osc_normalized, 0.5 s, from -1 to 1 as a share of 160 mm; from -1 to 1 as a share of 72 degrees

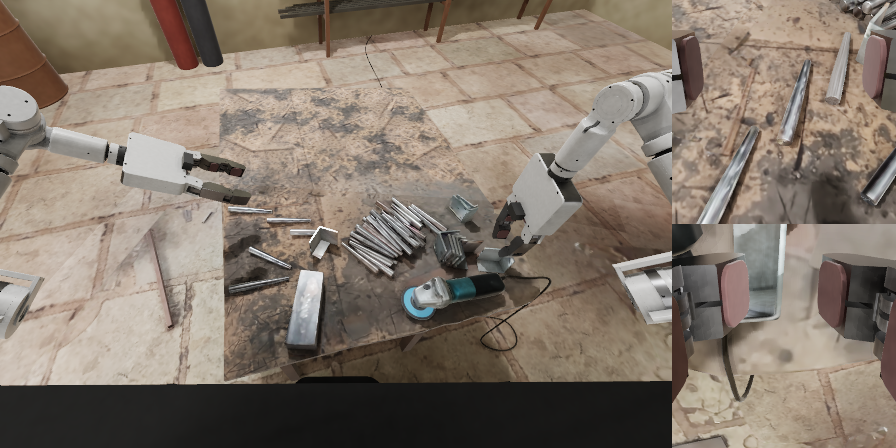R 512 -482 91, 1 -3 -100, 100 -7 1, 50. L 658 272 197, 24 -78 -57, -96 -29 -1, 102. Base. Camera 65 2 812, 59 0 -81, -1 -100 0

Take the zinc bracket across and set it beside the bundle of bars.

[-0.013, -0.010, 0.029, 0.042, -0.048, -0.609, -0.61, 0.000, 0.000, 0.000, 0.000, 0.000, 0.000, -1.00, 0.000, 0.000, 0.000]
